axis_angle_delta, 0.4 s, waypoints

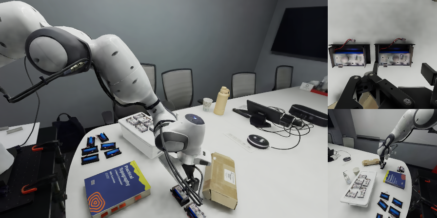R 642 -263 56, 1 -1 -100, -6 100 -1, 82. Camera 293 -611 664, 47 76 -45, 87 -49 8

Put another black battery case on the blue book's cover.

position: -6.1 6.5 3.0; rotation: 0.29 0.85 0.44 1.4; gripper: 6.0
